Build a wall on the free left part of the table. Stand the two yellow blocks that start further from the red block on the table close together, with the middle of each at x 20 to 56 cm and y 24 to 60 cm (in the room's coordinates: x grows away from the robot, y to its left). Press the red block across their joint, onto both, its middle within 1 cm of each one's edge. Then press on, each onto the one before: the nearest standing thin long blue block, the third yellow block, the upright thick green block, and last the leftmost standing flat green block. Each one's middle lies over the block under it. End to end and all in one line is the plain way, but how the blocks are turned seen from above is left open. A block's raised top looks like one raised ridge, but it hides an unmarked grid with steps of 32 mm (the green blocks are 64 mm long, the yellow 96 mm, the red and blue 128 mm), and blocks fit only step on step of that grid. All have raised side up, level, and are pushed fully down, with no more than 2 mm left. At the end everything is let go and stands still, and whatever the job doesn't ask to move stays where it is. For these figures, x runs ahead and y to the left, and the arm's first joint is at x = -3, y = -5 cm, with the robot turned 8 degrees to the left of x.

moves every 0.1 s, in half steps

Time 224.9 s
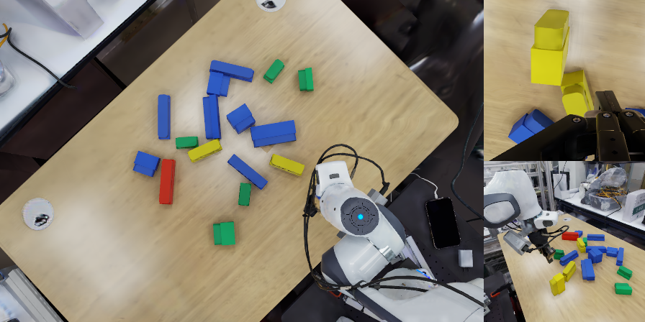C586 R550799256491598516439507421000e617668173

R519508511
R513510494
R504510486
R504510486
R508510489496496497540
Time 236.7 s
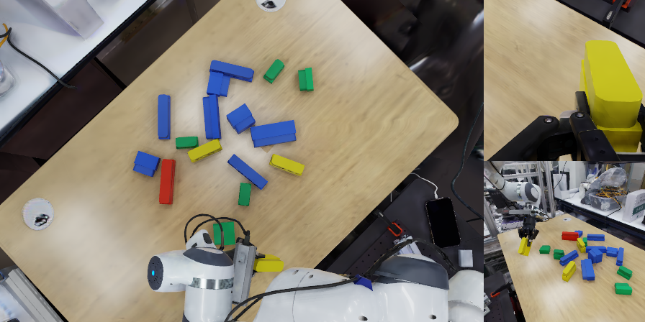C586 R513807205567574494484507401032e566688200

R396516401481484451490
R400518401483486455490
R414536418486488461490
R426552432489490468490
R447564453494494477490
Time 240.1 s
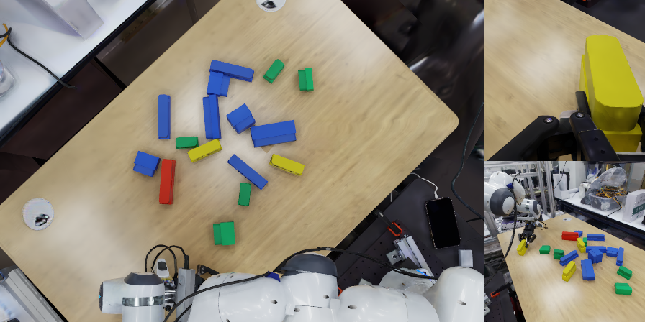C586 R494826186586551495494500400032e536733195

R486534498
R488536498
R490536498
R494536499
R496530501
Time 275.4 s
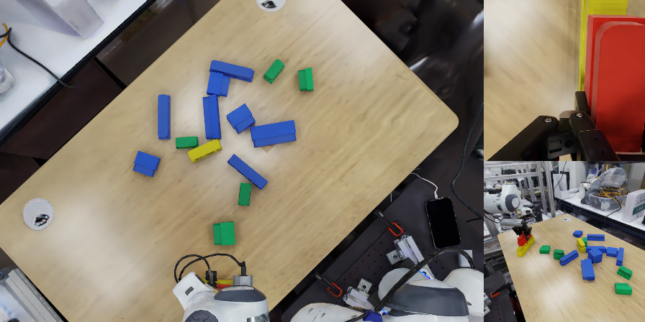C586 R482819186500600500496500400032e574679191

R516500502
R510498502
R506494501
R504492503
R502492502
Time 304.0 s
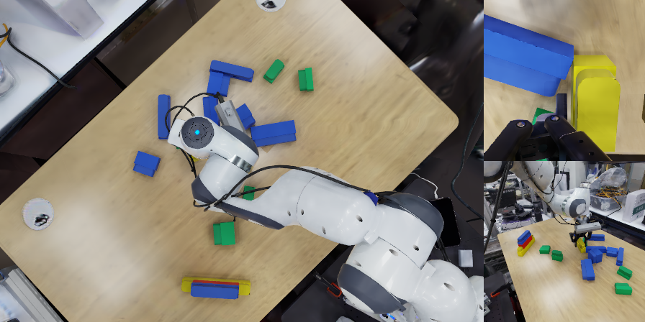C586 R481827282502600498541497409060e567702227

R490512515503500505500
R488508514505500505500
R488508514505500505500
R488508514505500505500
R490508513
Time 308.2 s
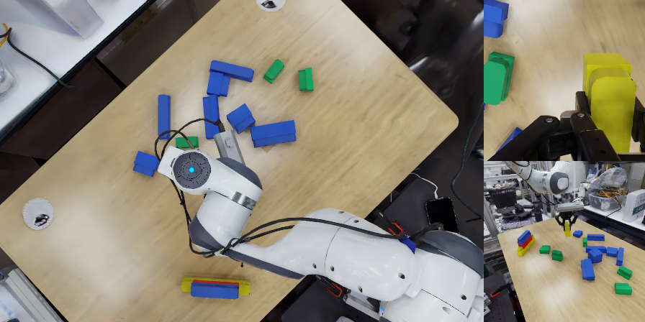C586 R479799261500600498533498406031e576684211

R551446316504538499490
R550444322504540501490
R548444327504540503490
R547450329504540503490
R547456329506538503490
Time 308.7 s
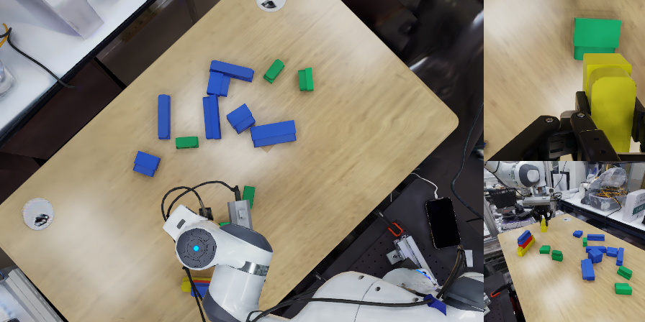C586 R483790226501600498512497401031e587674194

R547468333506534503490
R546478337504530503490
R541498357504522503490
R538514374504518503490
R530540410504512503490
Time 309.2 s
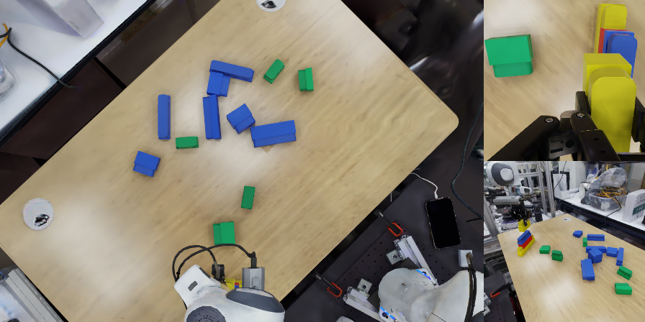C586 R490787193502600499498499400031e595670182

R520560436503510505490
R511566469503508507490
R504568488503506507490
R498556502503504507490
R493544507503504507490
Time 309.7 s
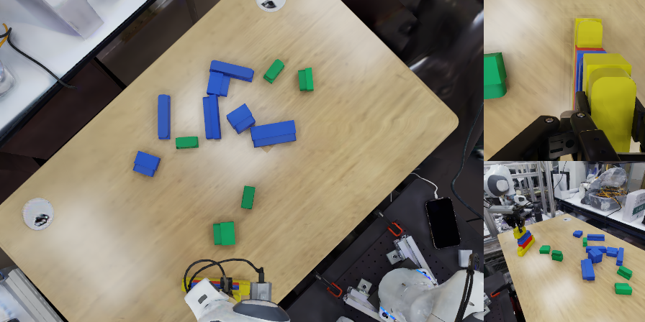C586 R493797186503600498495499400031e594670182

R491526507503504507490
R491514509503502507490
R491506509505502507490
R491504509505502507490
R491504509505502507490
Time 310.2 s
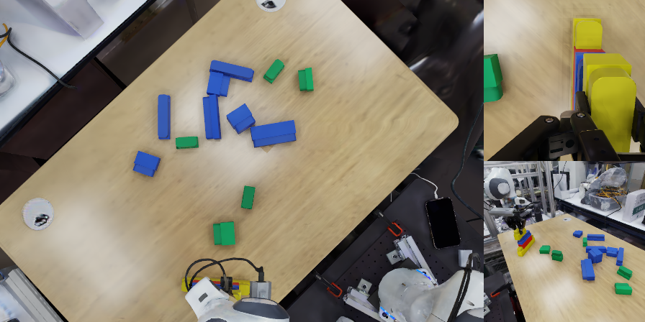C586 R493800186502600498495498400031e592671183

R493504509505502507490
R495504507503502505490
R499502506
R499500504
hold
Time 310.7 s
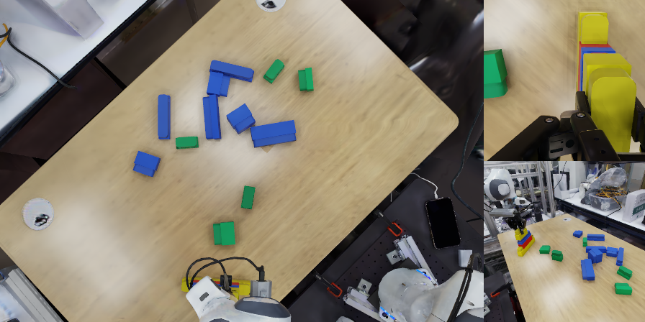C586 R492800187500600499494499400031e592671183

hold
hold
hold
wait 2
R498502500
R496506499502502500490
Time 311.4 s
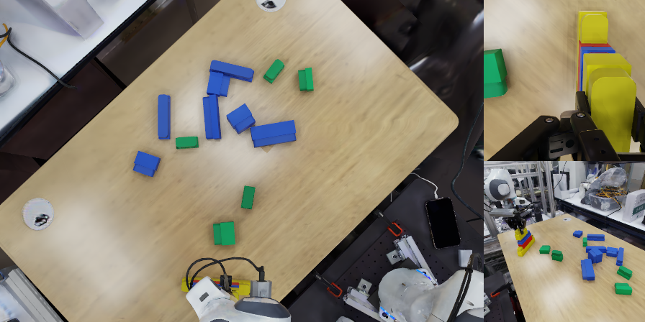C586 R492800187500600500494500400031e592671183

R496510499
R494514499
R494520497
R492526499
R490528498
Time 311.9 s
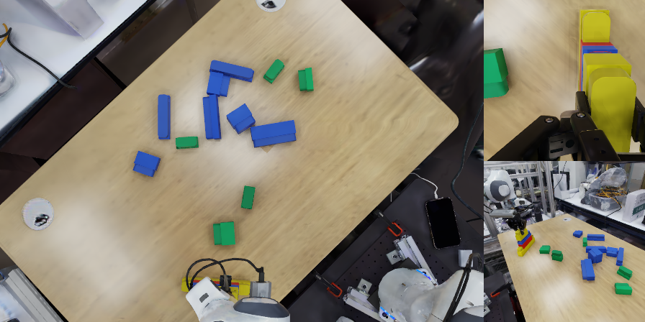C586 R491802187499600501493501400031e591671183

R488528498
R492528499
R494528497498500498490
R498532498
R501534496497500495490
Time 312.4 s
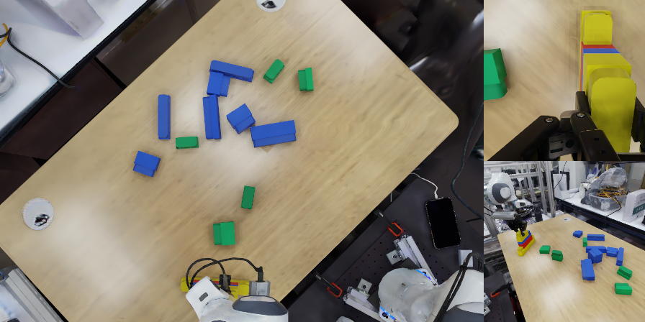C586 R491804187499600501493501400031e589672184

R503538496495500495490
R505544497495500495490
R507550495493500493490
R509554495493500493490
R511560496493500493490
R500500500500500500490
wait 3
R500500500500500500525
R500500500500500500525
R500500500500500500525
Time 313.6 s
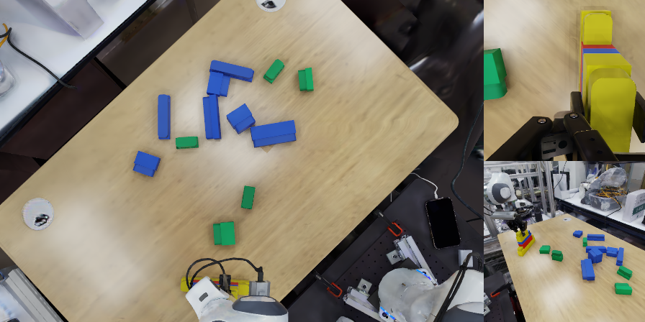C586 R491804187499600502493502400043e589672184

R500500500500500500517
R500500500500500500508
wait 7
R500490500
R500478500
R501446504
R503416507
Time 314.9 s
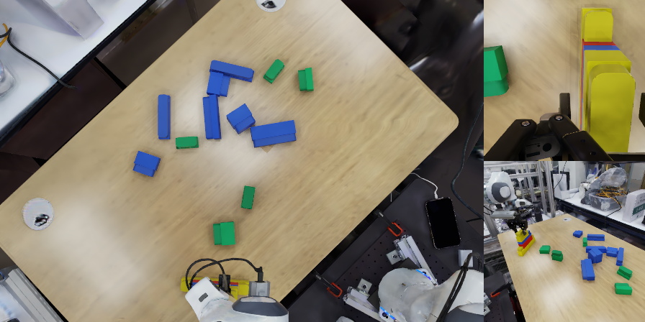C586 R490802187498600502493502400056e591671184

R516392541498486498500
R527380573499470496500
R539408611497444495505
R548442631495424495505
R548480629493410495505
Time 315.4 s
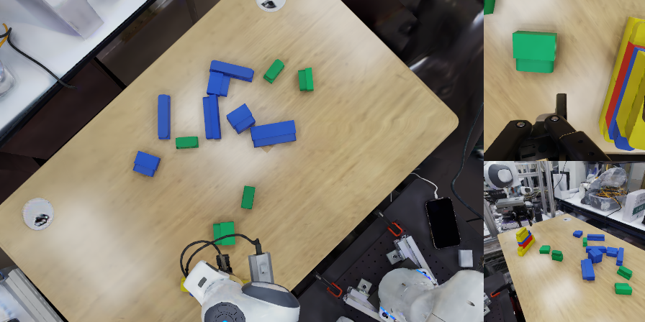C586 R493787205498600504519505402061e601669180

R550506621493404493500
R546524608493400493500
R539530599493398495500
R533538600492398497500
R526546603494398497500
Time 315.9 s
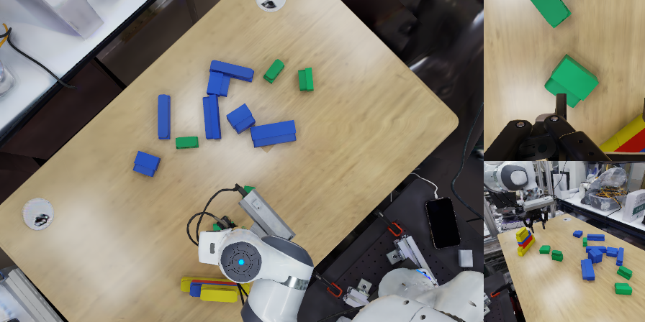C586 R502790227500600502571502430061e600669185

R523558611494400499500
R522568615494402499500
R517582600496416499500
R509590584496430499500
R497588556498454500500
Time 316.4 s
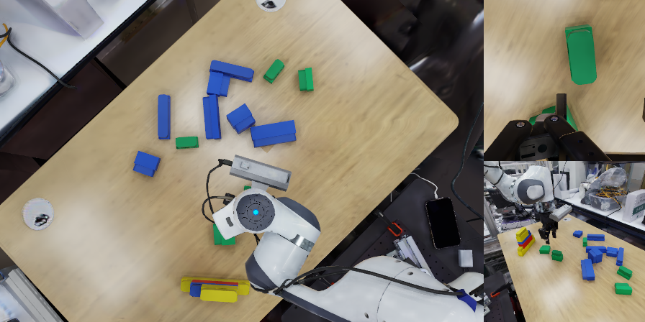C586 R509801244500600501595500470061e595671193

R490582535498472500500
R487564518498484500500
R486546512498488502500
R486526512498490502500
R488512512498492502500
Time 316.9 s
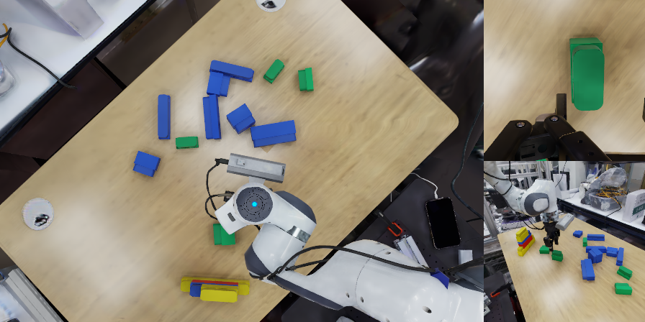C586 R509812247501600500598499480061e588674199

R488504512498494502500
R490502511
R490502511
R493502509
R493504509
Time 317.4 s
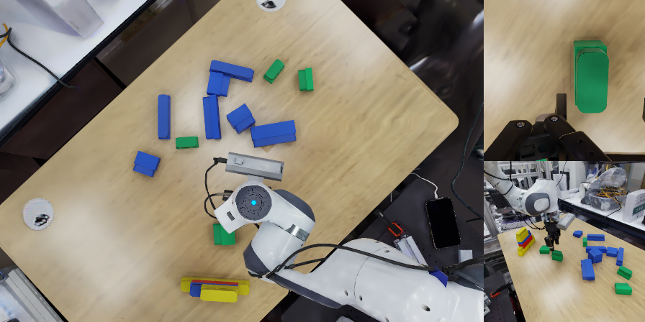C586 R508812248500600500598500482061e588675199

R495504505
R496504499
R497502495
R497500493
R499498494
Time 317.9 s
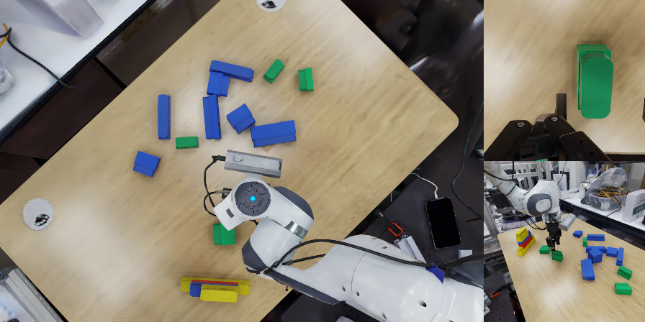C586 R507813249500600500598500483061e587675200

R499496494
R501496496
R501496496
R502496498
R502498498
R502498498
R502498498
R502498498
R502498498
R502498498
R502498498
R502498498
R502498498
R502508502
R499520504
R497546506502498498500
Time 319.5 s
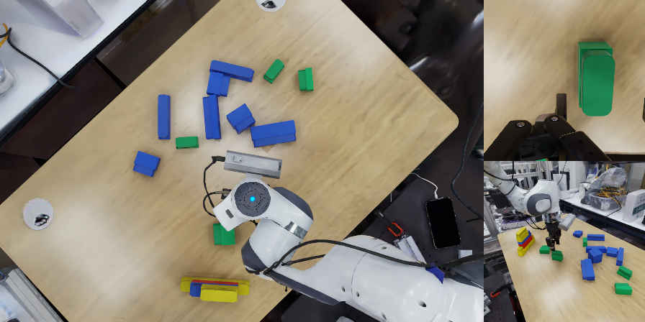C586 R507813248500600499598500483061e587675200

R497572508
R496590510
R494598509
R496590510
R496578512
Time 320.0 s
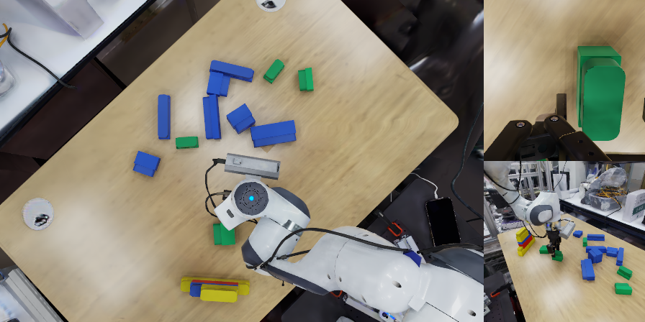C586 R508825247501600498599499484061e581679205

R496558514
R494544513
R492530513
R492520513
R492516515
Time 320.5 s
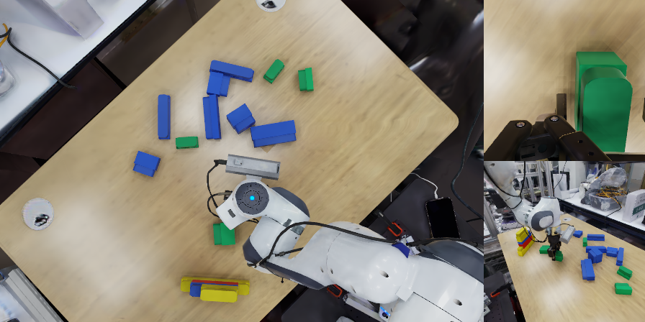C586 R508830247501600498599499484061e578682208

R492514515
R492514515
R492514513
R492514511
R495512505
R495508503
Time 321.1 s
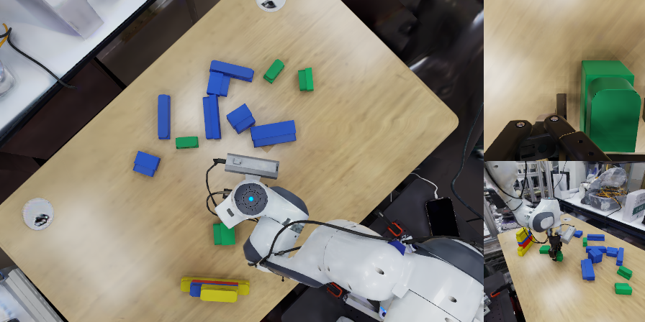C586 R507832249501600500599499484061e577683208

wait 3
R502496498
R502498498
R504498499
R504498499
R504498499
R504498499
R502498498
R504498499
R504498499
R504498499
R504498499
R502498498
R502498498
R502496498
R502496498
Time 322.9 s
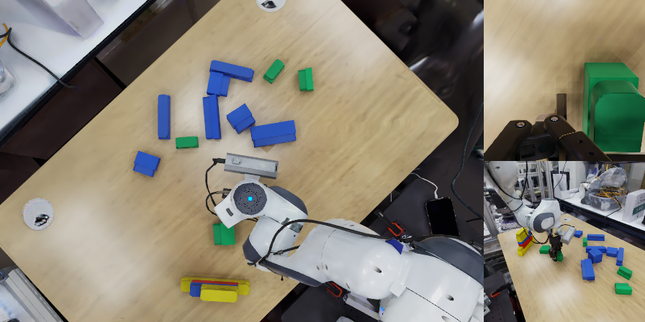C586 R507833249501600500599499483061e576683209

R502496498500498500460
R502496500500498500460
R500498500500498500460
R500500500500498500460
R500500500498498500462
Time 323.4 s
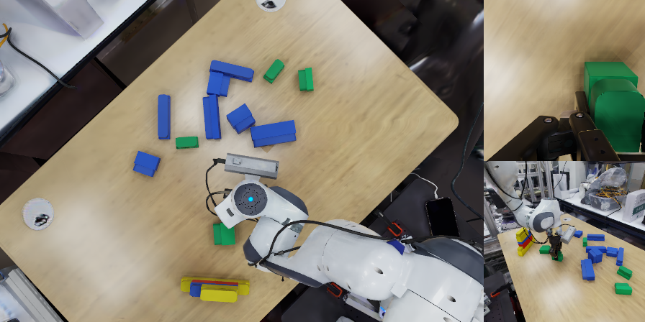C586 R507832249501600501599500483032e576683209

R500502500498498500469
R500502500498498500469
R500500500498498500469
hold
hold
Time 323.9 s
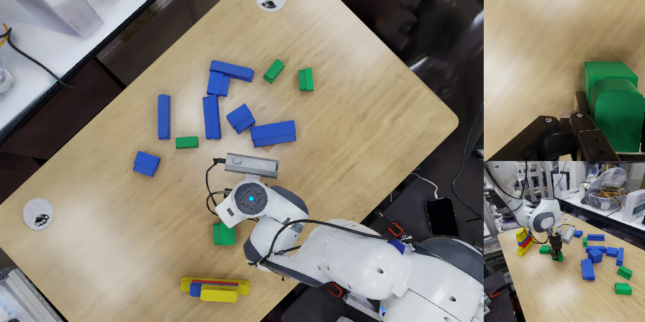C586 R507832249500600500599500484032e576683209

hold
hold
R498490498
R498478498
R498448500
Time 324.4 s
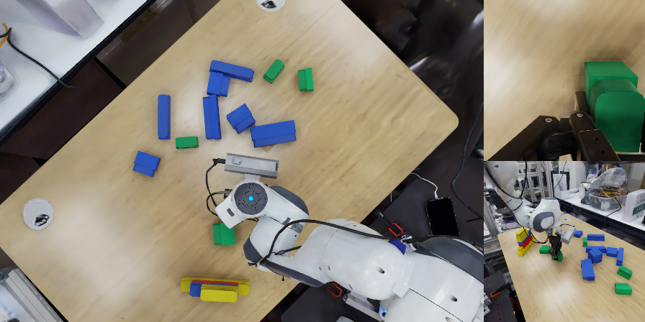C586 R507831249501600500599499485032e578682208

R498420500
R493382491500510502490
R491352480500518502490
R483342453500542502490
R475344429502566500490
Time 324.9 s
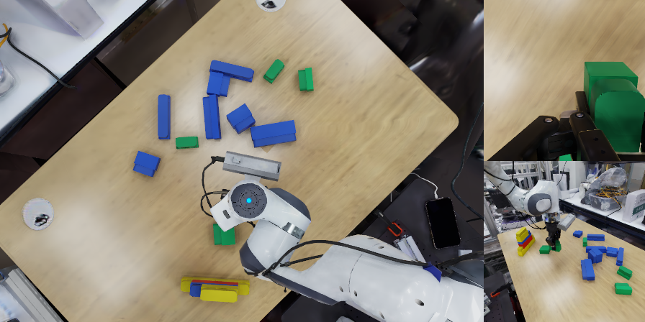C586 R506814247501600499598499479032e586676201

R468366408502586500490
R464388397502594500490
R464408395500600502490
R465418401500602502490
R463424403500604502490
